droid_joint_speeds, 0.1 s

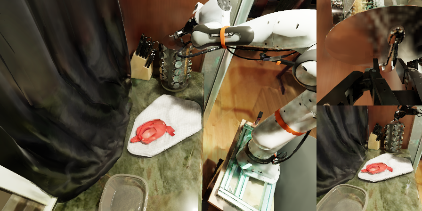R joints -28 -10 7 -125 7 160 -7, 621 -237 362, 66 -24 -71, 34 94 0, 32. Camera 207 598 880, 35 -53 -78, -84 -55 0

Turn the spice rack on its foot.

[0.00, 0.01, 0.00, 0.00, 0.00, 0.01, 0.00, 0.64]
